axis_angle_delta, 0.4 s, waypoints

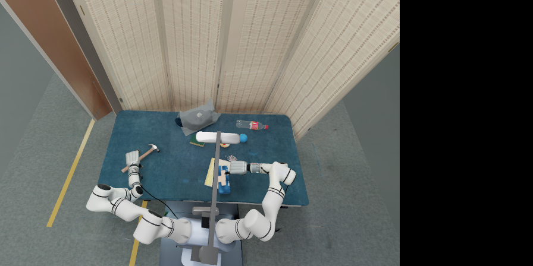R 343 -199 121, -31 0 -95, -1 100 0, 96, tips -41 70 137, -53 156 137, -39 80 76, -54 83 61, -64 75 55. L 415 414 145, 29 -19 -94, 93 29 23, 80, tips -2 70 145, 12 141 150, 18 84 88, 28 75 77, 50 74 67. Camera -84 33 1412, 49 0 -87, 2 -100 1

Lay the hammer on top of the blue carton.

right position: 1.1 -5.0 2.0; rotation: 0.01 0.00 -1.00 10.7; gripper: 10.3; thumb: 0.0 0.0 0.0; index: 0.0 0.0 0.0
left position: 5.0 -0.9 -2.0; rotation: 0.41 0.82 0.40 10.3; gripper: 5.8; thumb: 0.0 0.6 -0.4; index: 0.0 -0.7 0.0
